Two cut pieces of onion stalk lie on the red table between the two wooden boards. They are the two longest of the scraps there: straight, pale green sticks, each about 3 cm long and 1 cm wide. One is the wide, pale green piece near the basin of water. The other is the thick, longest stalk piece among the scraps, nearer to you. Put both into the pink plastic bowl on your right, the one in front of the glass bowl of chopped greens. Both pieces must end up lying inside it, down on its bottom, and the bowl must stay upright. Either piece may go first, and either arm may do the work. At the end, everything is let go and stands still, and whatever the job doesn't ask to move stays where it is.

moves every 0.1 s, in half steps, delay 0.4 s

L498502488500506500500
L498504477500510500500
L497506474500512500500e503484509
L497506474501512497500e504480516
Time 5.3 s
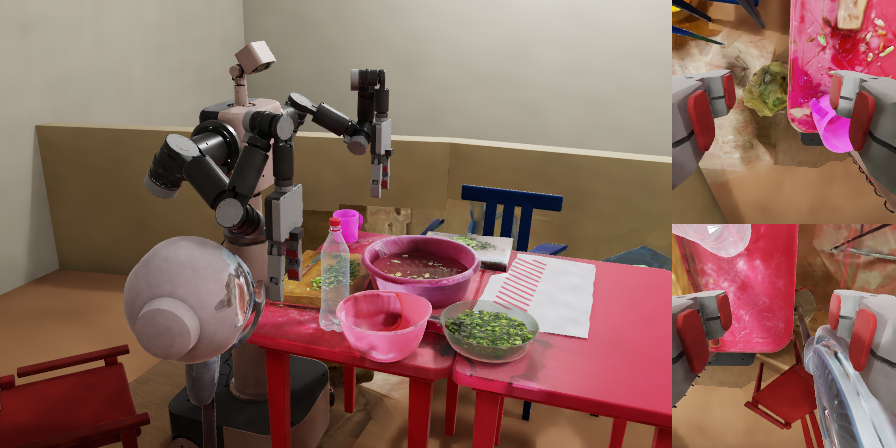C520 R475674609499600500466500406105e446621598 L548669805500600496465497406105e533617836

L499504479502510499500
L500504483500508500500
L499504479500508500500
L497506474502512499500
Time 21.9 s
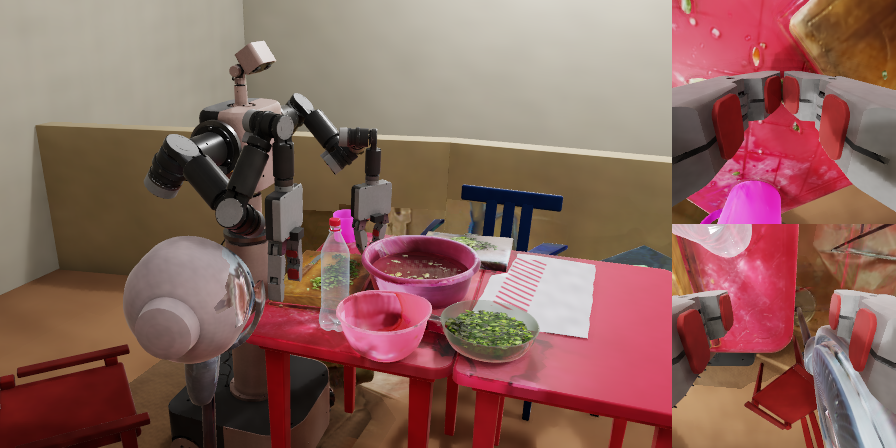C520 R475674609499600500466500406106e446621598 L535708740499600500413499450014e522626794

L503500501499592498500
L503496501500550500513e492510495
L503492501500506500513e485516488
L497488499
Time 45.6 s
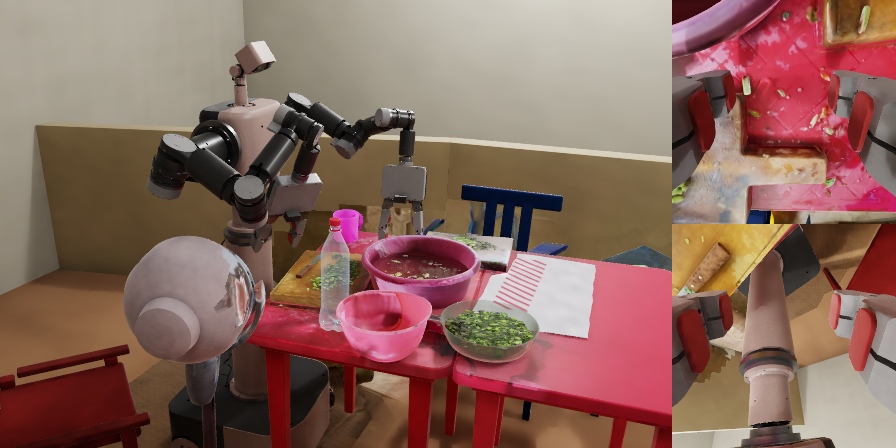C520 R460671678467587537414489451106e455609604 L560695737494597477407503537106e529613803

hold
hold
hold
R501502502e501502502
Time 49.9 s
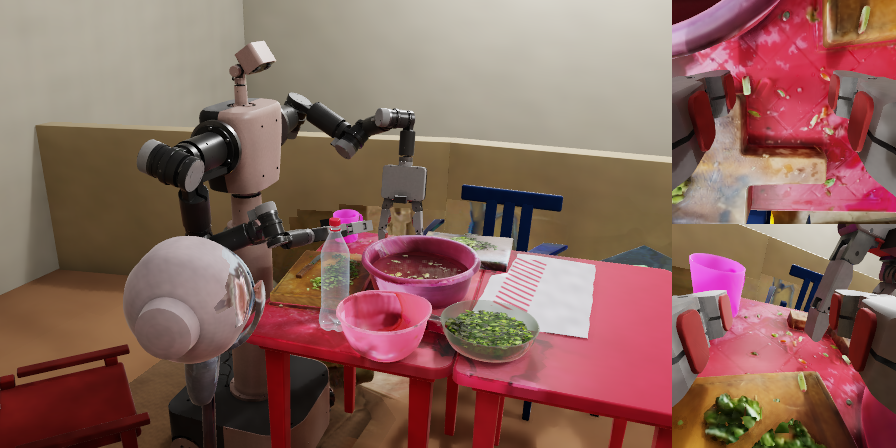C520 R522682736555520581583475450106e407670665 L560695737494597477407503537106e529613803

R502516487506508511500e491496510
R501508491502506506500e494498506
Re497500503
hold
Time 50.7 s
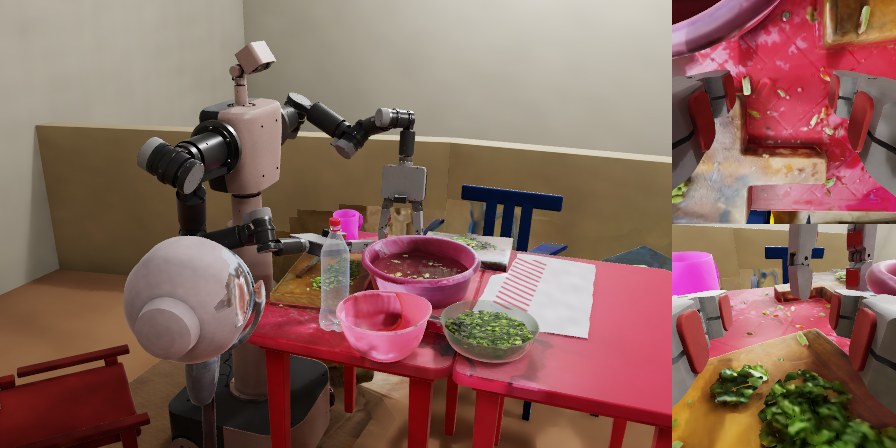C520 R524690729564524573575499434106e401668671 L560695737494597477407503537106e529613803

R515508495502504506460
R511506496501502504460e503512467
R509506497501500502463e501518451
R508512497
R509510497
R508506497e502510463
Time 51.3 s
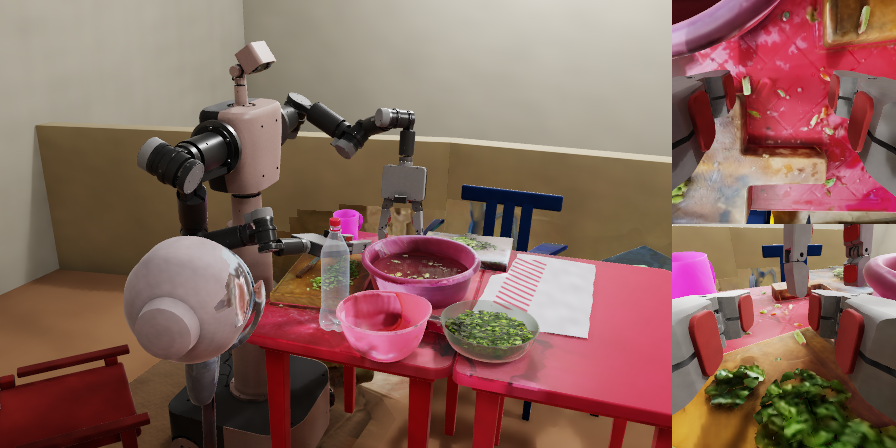C520 R526691728565525572574502433042e402668670 L560695737494597477407503537106e529613803

R508506497e500510458
R504512499
R505510496
R506506498
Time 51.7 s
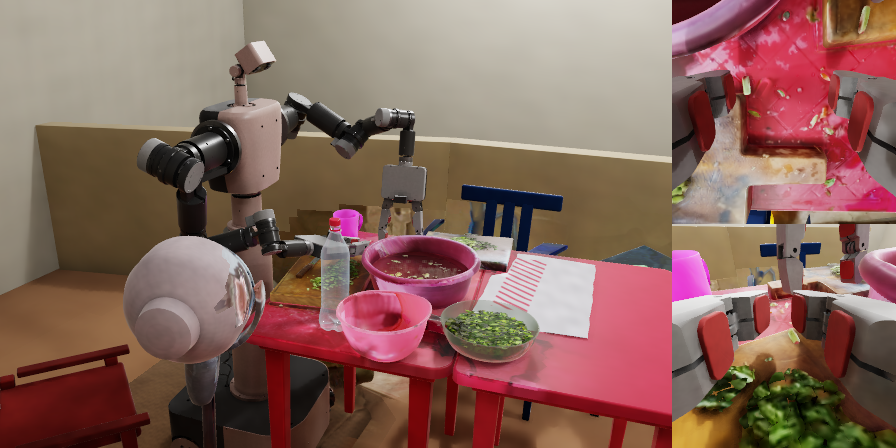C520 R529692727565525572574503433027e403671664 L560695737494597477407503537106e529613803

R506506498e502504476
R504506499e502504471
R500506500
R502504499
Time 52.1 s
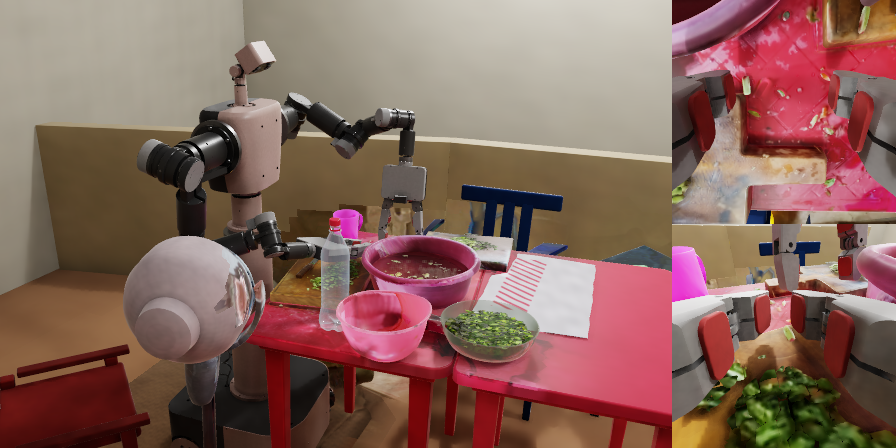C520 R530694727564525572574503433027e403672658 L560695737494597477407503537106e529613803

R502504499
R501506497
R503506497
R504504499
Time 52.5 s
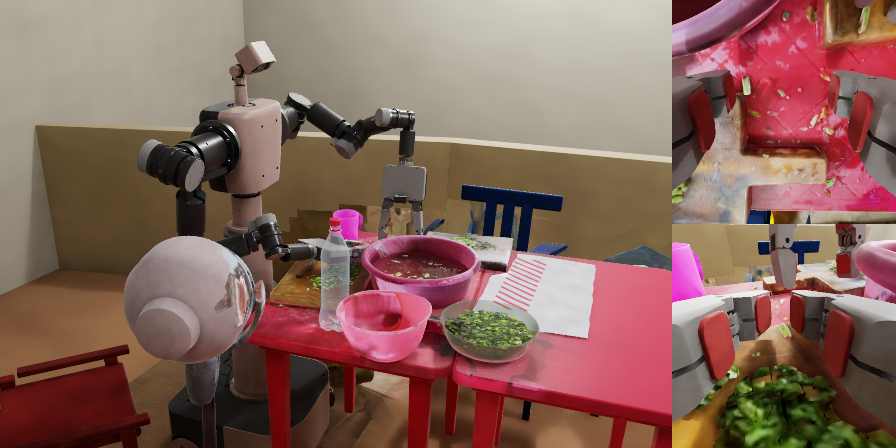C520 R531695727564525572574503433025e404672655 L560695737494597477407503537106e529613803

R502504499
R502504499e501502485
Re501502485
R498504501
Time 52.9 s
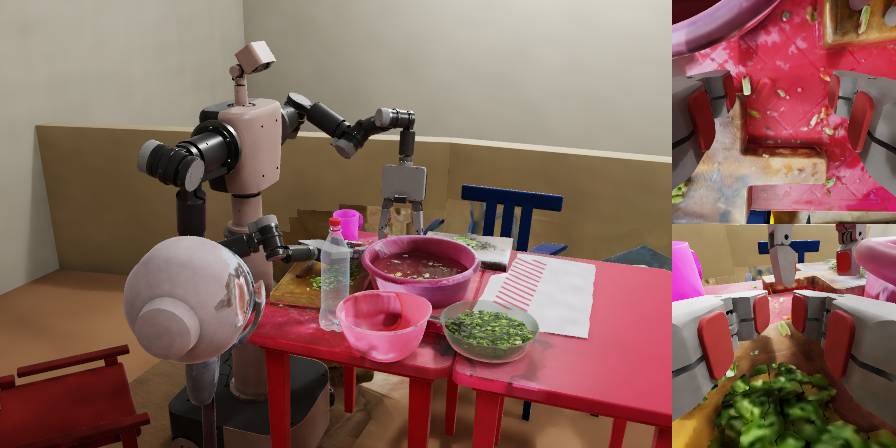C520 R531696726564525573574503433028e404673654 L560695737494597477407503537106e529613803

R500506500
R500506500
R500506500
R500506500
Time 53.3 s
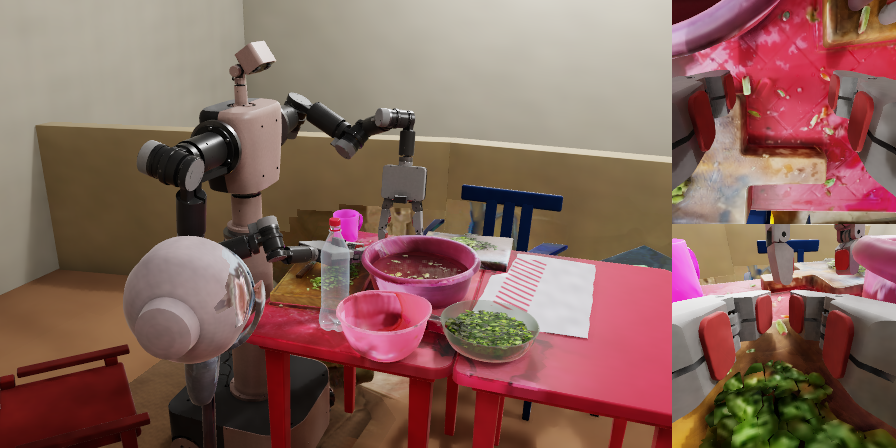C520 R532697726564525572574503433025e405673652 L560695737494597477407503537106e529613803

hold
hold
hold
hold
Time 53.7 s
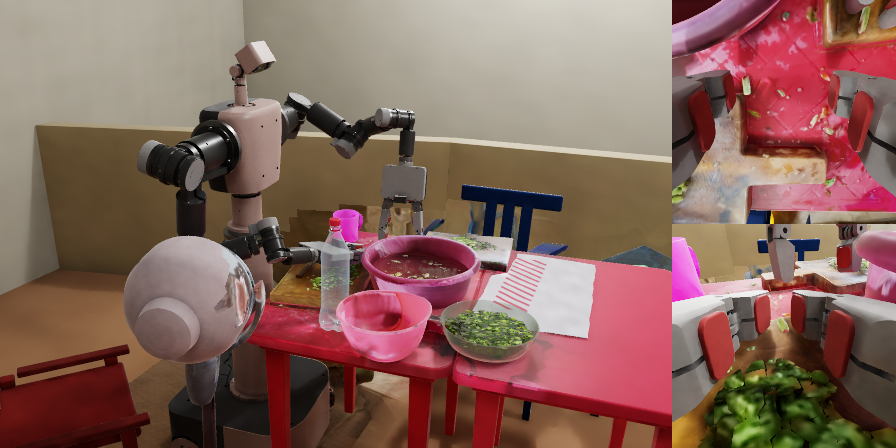C520 R531698726564525573574503433026e405673652 L560695737494597477407503537106e529613803

hold
hold
hold
hold
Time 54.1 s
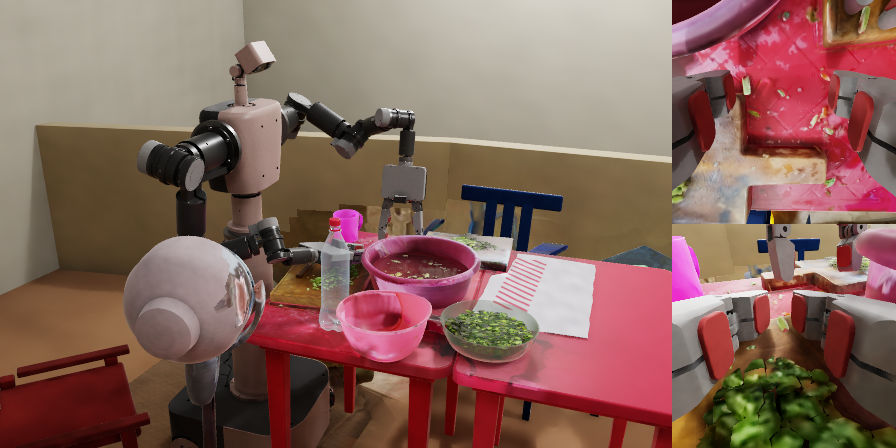C520 R532698726564525573574503433028e405673652 L560695737494597477407503537106e529613803

hold
hold
hold
hold
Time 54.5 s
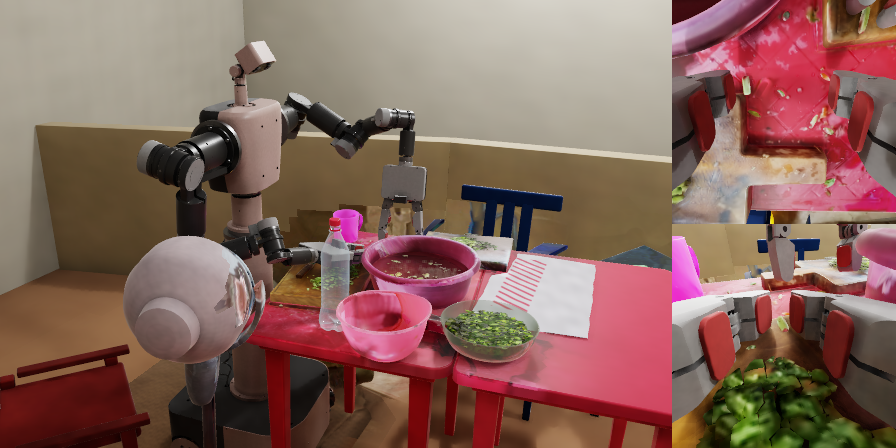C520 R532698726564525573574503433024e405673652 L560695737494597477407503537106e529613803

hold
hold
hold
hold
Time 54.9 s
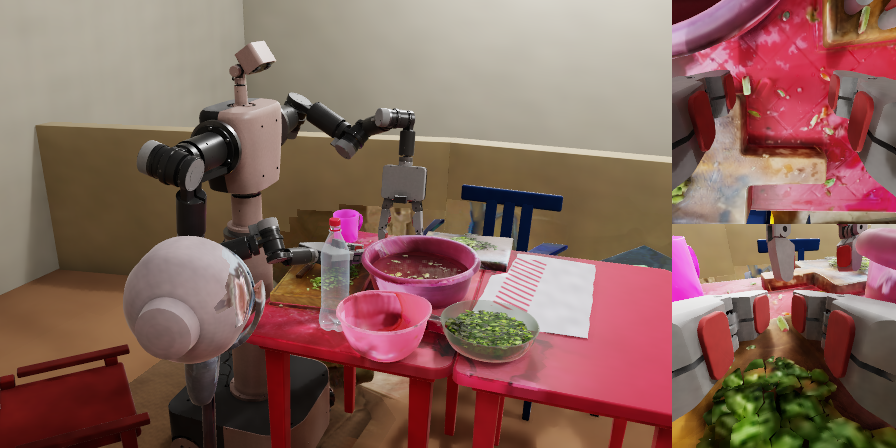C520 R532698726564525573574503433028e405673652 L560695737494597477407503537106e529613803

hold
hold
hold
R499506498
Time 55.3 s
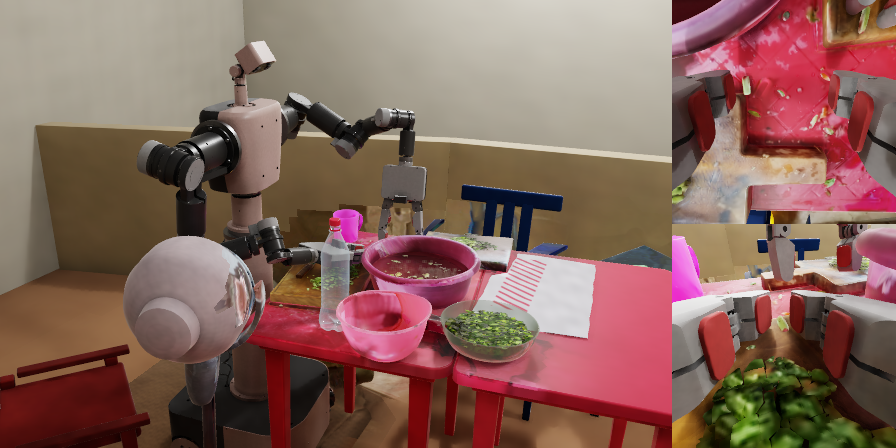C520 R532698726564525573574503433026e405673652 L560695737494597477407503537106e529613803

R499510498498500501500
R499510498
R500506500
R500504500499500498495
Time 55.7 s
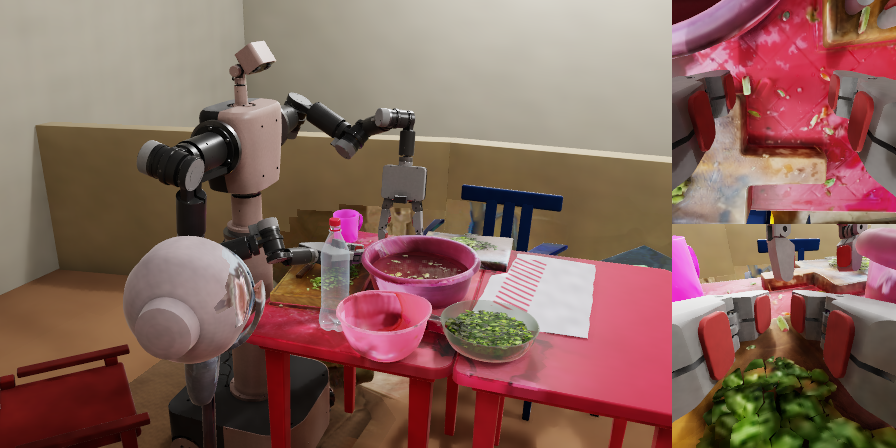C520 R531698726564525573574503433025e405673652 L560695737494597477407503537106e529613803

R500502500499500498493
R500502500500500500493
R500502500500500500495
R500500500500500500505
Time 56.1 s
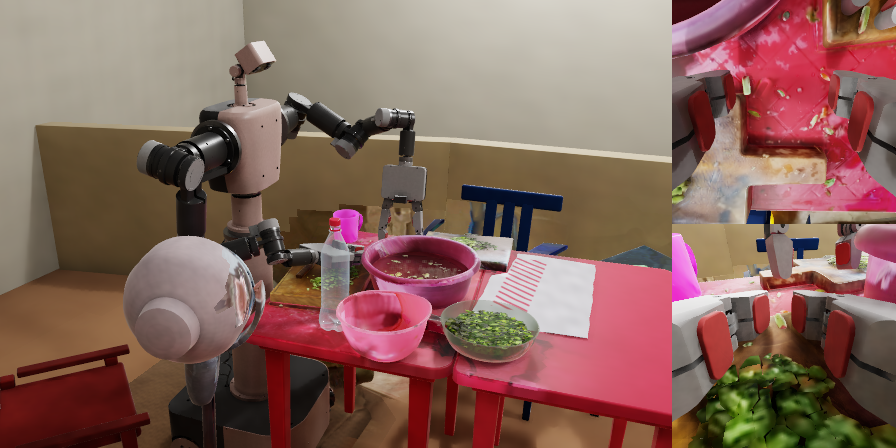C520 R532699726564525572574502433024e405673651 L560695737494597477407503537106e529613803

hold
hold
hold
hold
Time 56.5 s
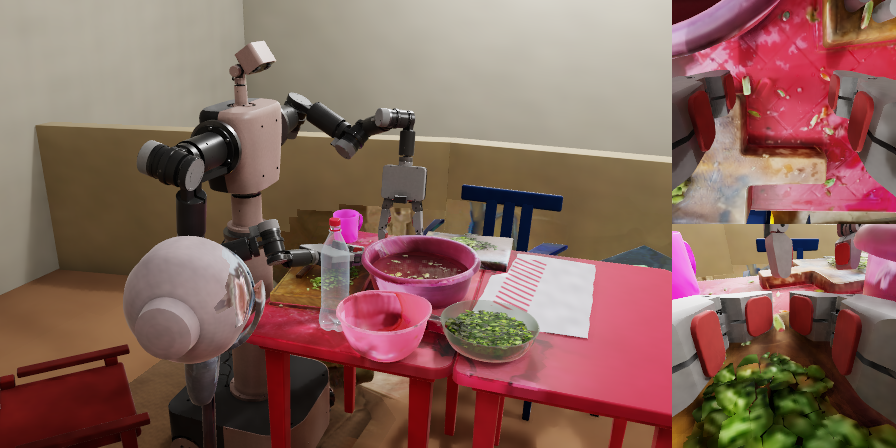C520 R532699726565525572574502433013e405673651 L560695737494597477407503537106e529613803

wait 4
R500490500
R500484500
R500482500
R500484500
R492484503
R485480505
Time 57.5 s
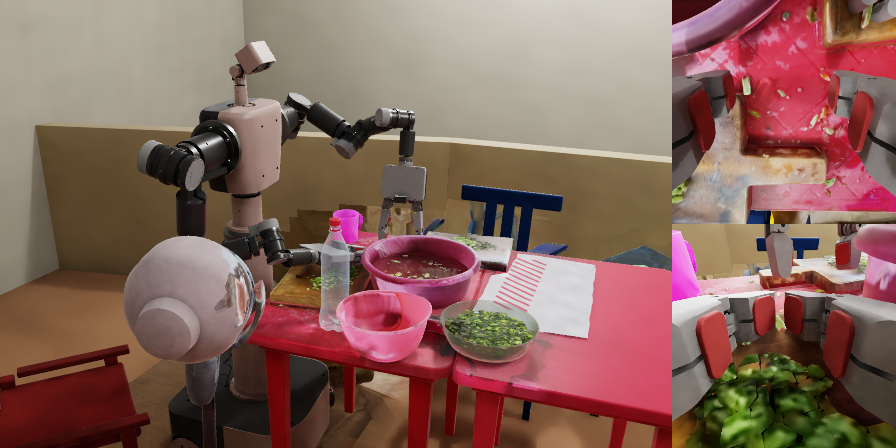C520 R532699725565525572574501433013e405673651 L560695737494597477407503537106e529613803

R485484505
R485486505
R483482506
R482482509
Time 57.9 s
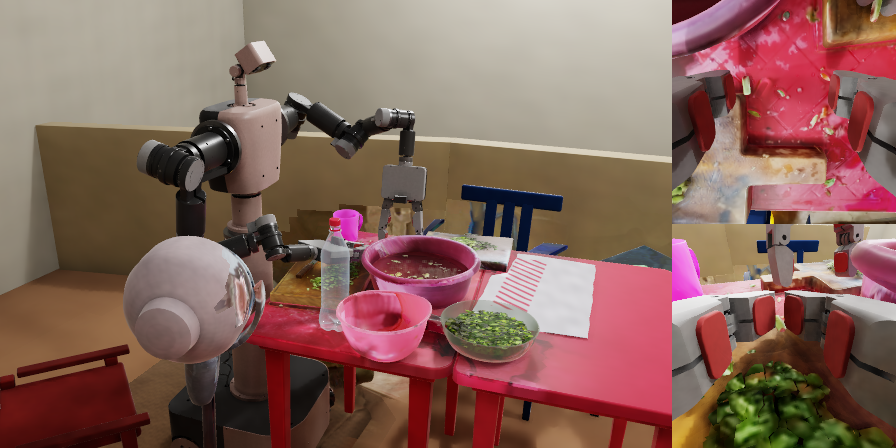C520 R531695726565525572574501433013e404673653 L560695737494597477407503537106e529613803

R491488505
R498496501
hold
hold
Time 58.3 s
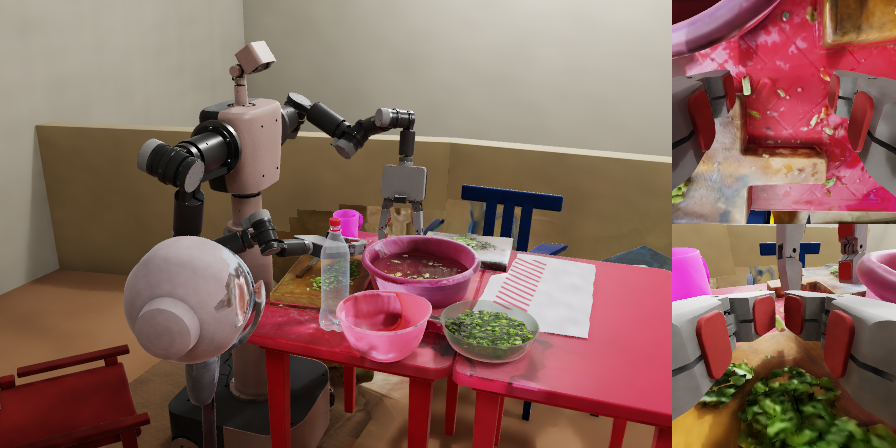C520 R527692727565525572574501433013e401673655 L560695737494597477407503537106e529613803

hold
R498498501501498502500e506500498
R494492500501494504500e516500490
R489480500504488505500e529500479
R483468500506482506500e544498469
R476450498506478506500e555496463
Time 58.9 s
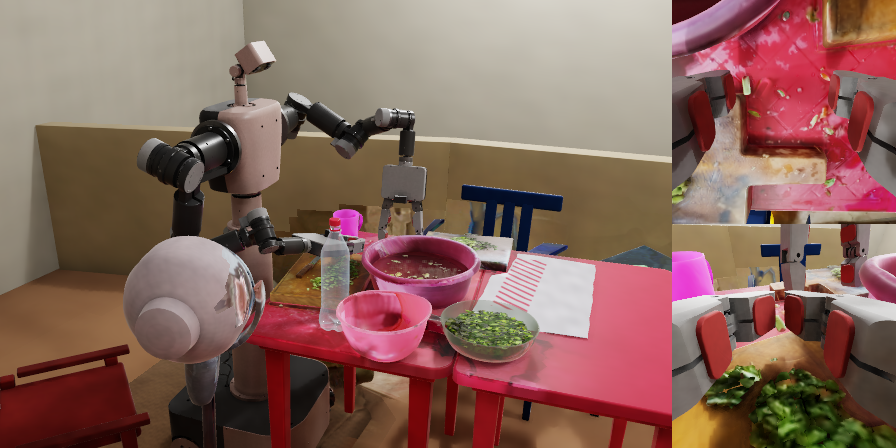C520 R526691728564526572575502433013e401673656 L560695737494597477407503537106e529613803

R464434496506474504500e561490457
R452418492506470500500e564486453
R440408488504466499500e568478454
R427404482501464496500e568472454
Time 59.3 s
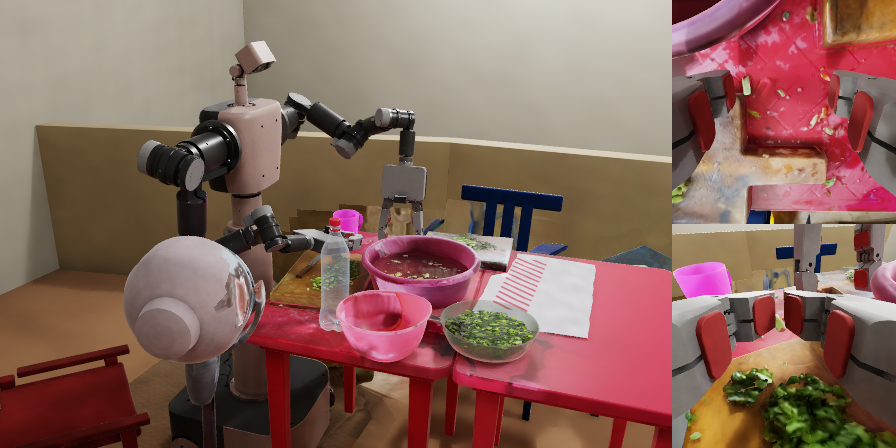C520 R522686728555525580581508442013e408672651 L560695737494597477407503537106e529613803

R421406475498466490500e563470456
R418418472495468487500e555468459
R421432471493470486500e551466465
R432448469493474488500e543468472
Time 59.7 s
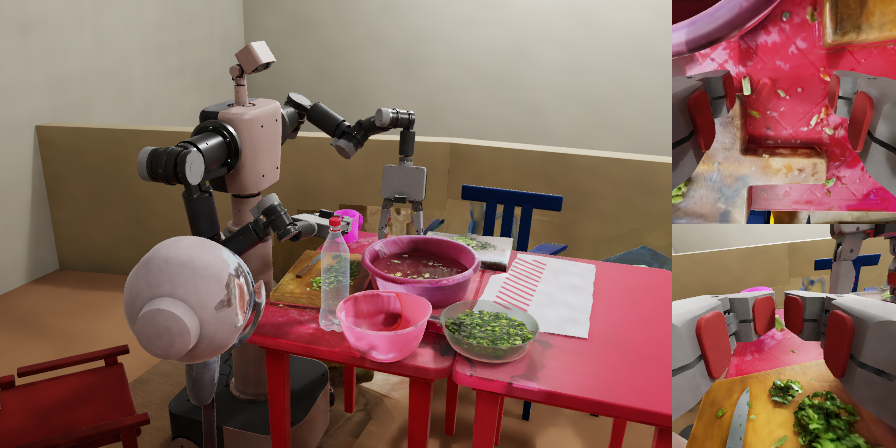C520 R509668727533523592593511464013e421669641 L560695737494597477407503537106e529613803

R448466474494480489500e530476478
R471482485495490493500e517486488
R489492493e505494496
hold
